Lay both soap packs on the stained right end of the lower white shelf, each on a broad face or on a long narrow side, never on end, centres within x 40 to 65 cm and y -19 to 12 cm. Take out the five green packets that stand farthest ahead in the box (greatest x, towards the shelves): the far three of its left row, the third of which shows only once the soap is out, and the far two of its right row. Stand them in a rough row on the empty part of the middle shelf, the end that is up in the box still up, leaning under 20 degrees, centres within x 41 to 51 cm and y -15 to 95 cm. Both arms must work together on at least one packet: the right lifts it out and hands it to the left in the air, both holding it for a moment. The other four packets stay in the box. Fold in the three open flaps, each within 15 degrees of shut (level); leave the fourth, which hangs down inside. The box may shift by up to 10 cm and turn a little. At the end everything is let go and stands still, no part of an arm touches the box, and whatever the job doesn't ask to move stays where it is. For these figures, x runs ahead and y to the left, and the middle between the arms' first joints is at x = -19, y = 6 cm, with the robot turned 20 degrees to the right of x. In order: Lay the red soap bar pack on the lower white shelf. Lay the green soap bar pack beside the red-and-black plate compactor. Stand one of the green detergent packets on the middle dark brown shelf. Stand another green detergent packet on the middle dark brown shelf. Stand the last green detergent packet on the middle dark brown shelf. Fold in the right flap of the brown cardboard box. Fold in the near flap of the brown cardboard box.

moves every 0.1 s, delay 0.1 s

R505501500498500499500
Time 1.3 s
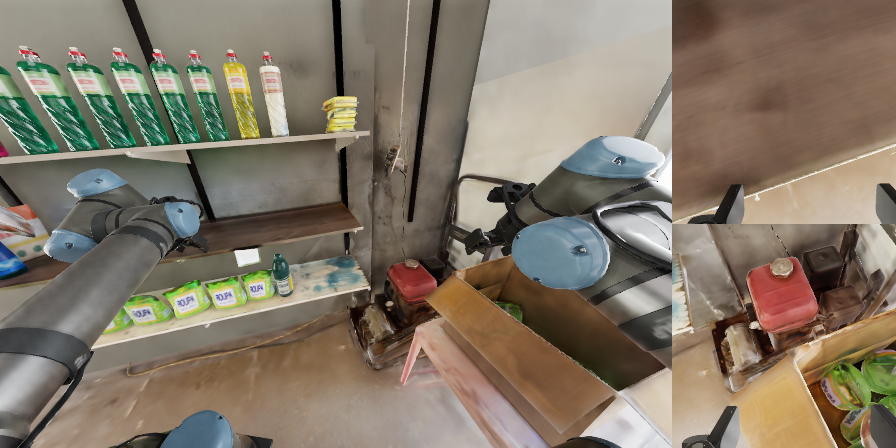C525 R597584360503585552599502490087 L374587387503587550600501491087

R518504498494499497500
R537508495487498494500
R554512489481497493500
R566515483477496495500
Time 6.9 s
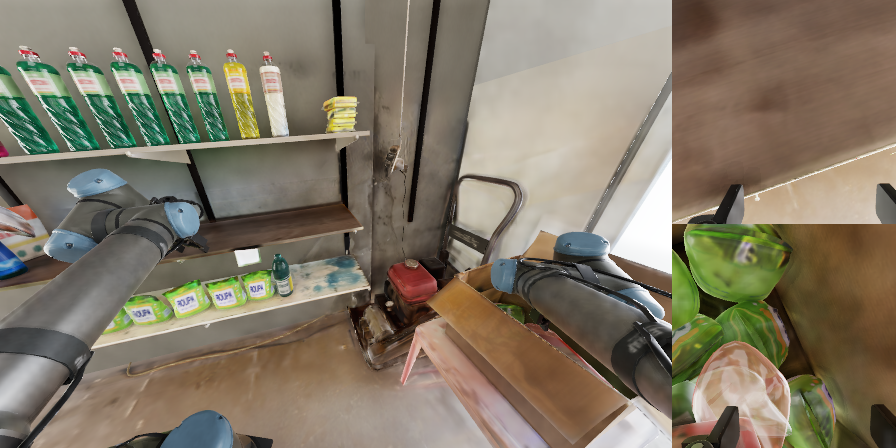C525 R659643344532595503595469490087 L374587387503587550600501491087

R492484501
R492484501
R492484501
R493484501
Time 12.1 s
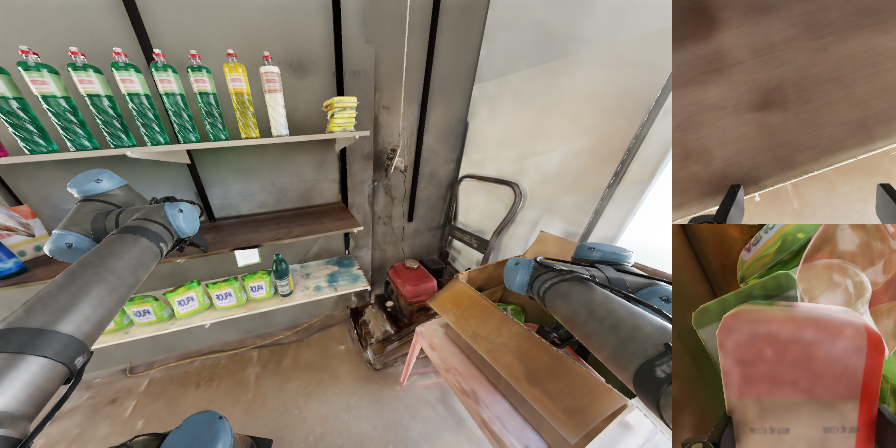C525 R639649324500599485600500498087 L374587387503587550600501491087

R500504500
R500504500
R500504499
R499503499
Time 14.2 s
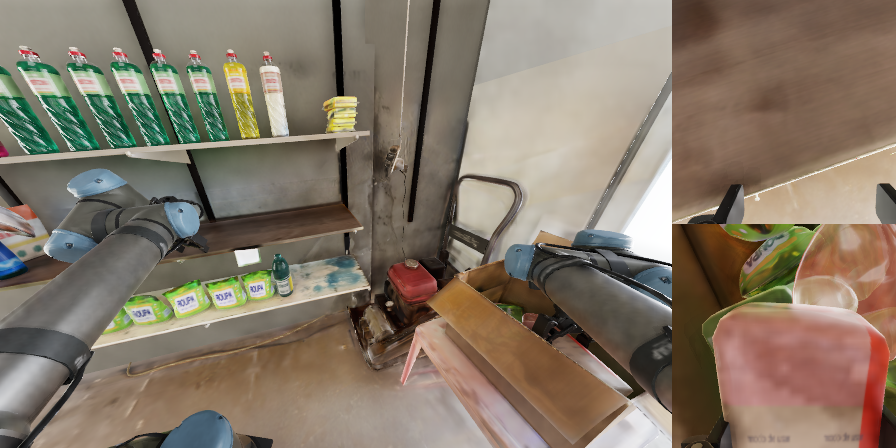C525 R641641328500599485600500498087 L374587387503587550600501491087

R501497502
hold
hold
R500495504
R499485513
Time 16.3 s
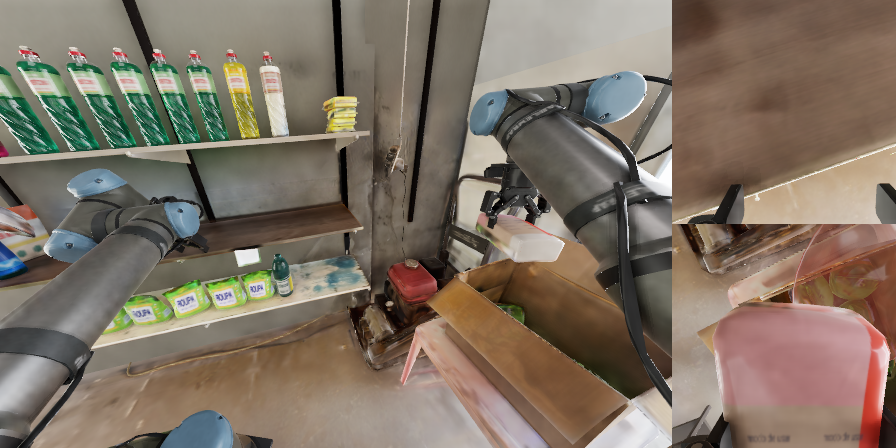C525 R615571366498599485599500489087 L374587387503587550600501491087

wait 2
L503499501
L512498505501502501500
L526496510502503502500
L540493514503505502500
L553490516505507502500
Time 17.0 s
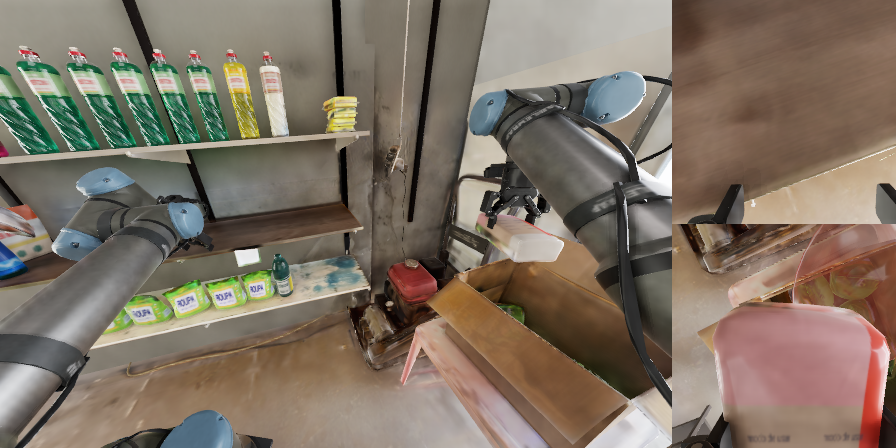C525 R615572366498599485599500489087 L382586390503586551599503488087

L563488516506508502500
L572486514508509502500
L577484510508509501500
L581483506510510500500
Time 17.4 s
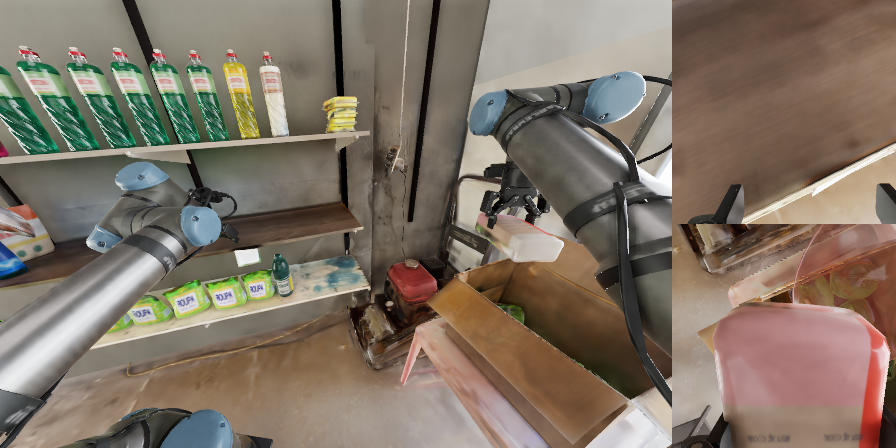C525 R615572366498599485599500489087 L406581395507581558597507478087

L583482500510511498500
L582481495510511496500
L578481489509510494500
L572482485509509493500
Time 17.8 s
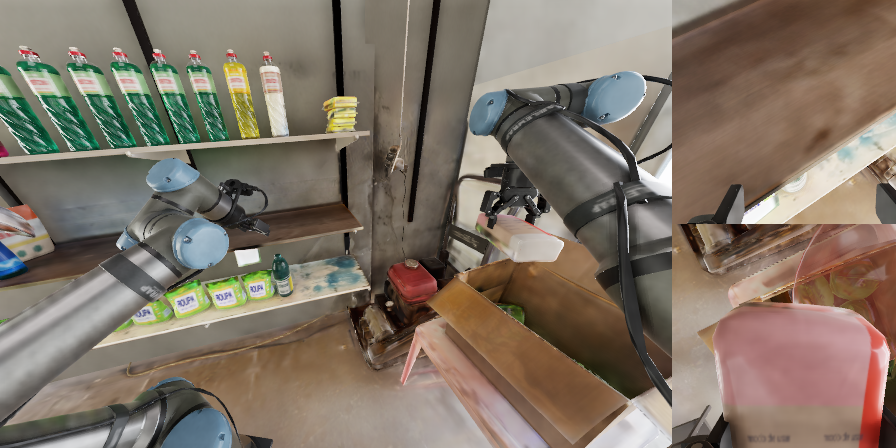C525 R615571366498599485599500489087 L436574394519573566594507466087

L564483482508509493500
L555485482507508493500
L545487484505507493500
L533491486504505494500
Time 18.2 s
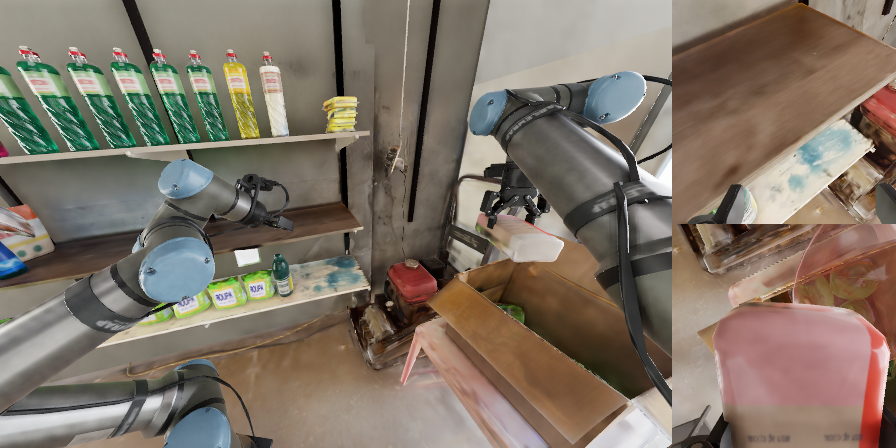C525 R615571366498599485599500489087 L457568388532564570590502457087

L520494491502503496500
L509498495
L502499499
hold
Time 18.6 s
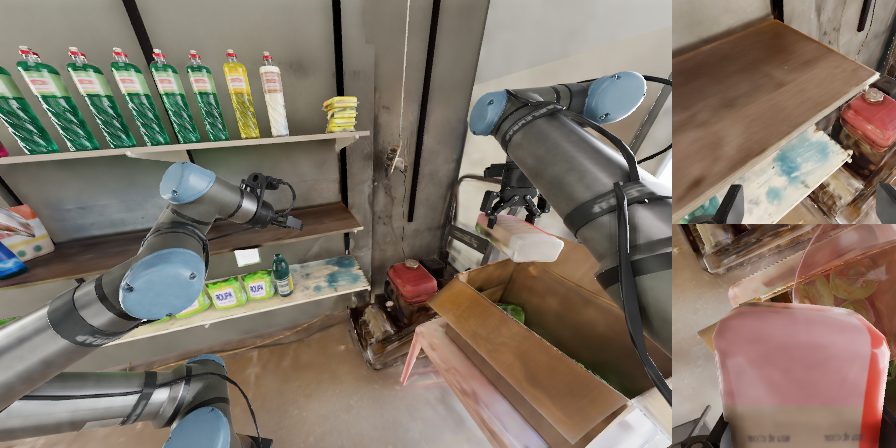C525 R615571366498599485599500489087 L462567386536562570589499455087

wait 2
L503499501
L512497504500500497500
L526493508500499493500
L541490511500498489500
L554487513500497486500
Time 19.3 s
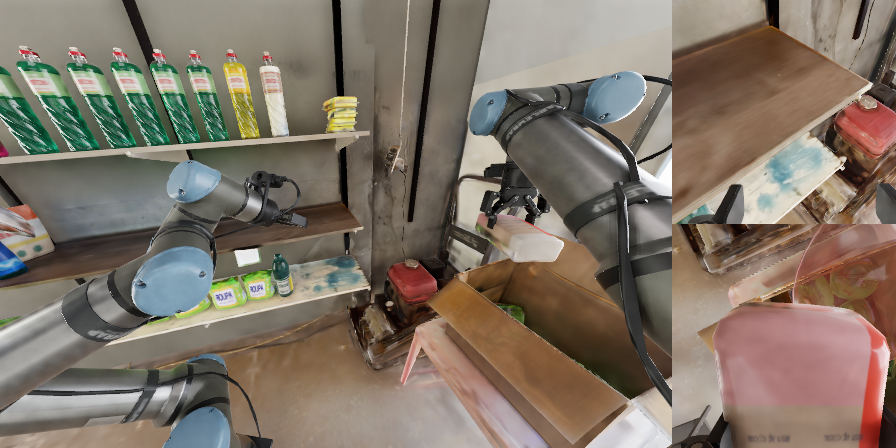C525 R615571366498599485599500489087 L470565388539559570590493456087

L565487513500497483500
L575486512499497479500
L584487508498498476500
L591488504496498474500
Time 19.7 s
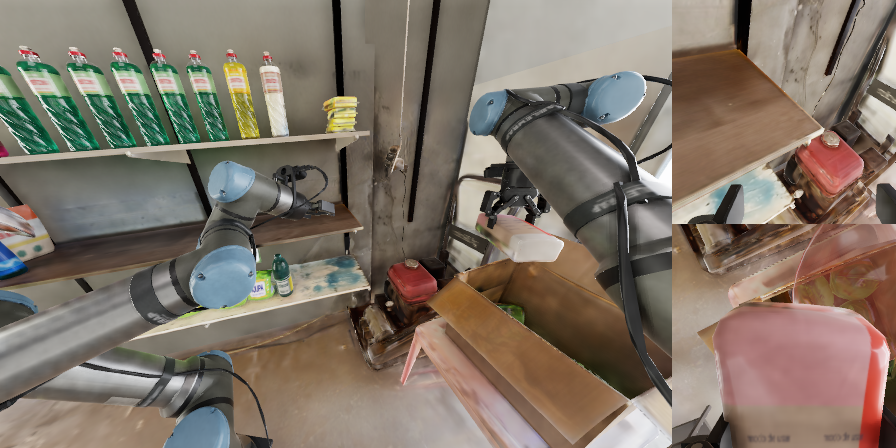C525 R615571366498599485599500489087 L495560392550549571587471460087

L596490498495498473500
L598493492493499471500
L599496485491500470500
L597501478490501470500
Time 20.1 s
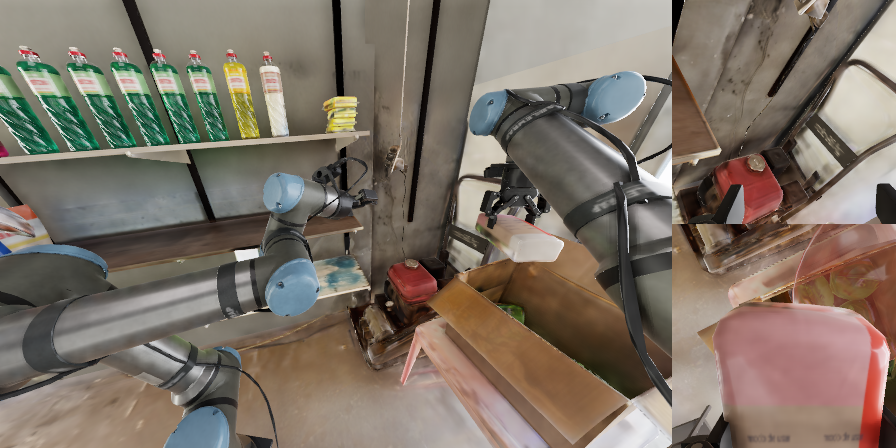C525 R615571366498599485599500489087 L530557390564534569571439464087

L595504471488502471500
L589509465487502471500
L582511461486503472500
L574514458486504473500
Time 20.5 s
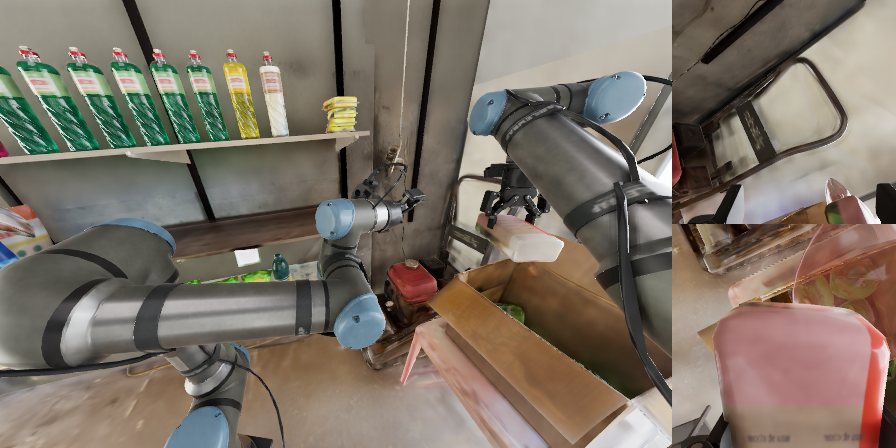C525 R615571366498599485599500489087 L563559378575519563542413475087

L565516457486505476500
L556518458486505478500
L547518460487504481500
L538516464488504483500
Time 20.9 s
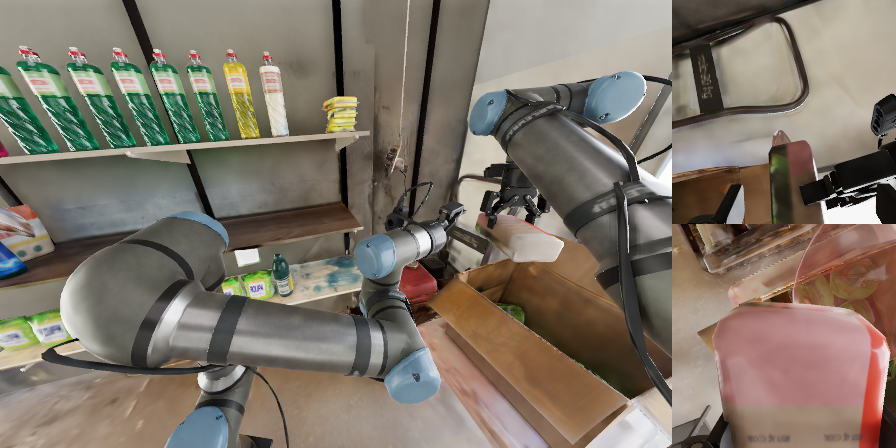C525 R615571366498599485599500489087 L584565363583506556514402490087

L530514469490504487500
L521511477493503490500
L513507485496502494500
L506504493498501497500
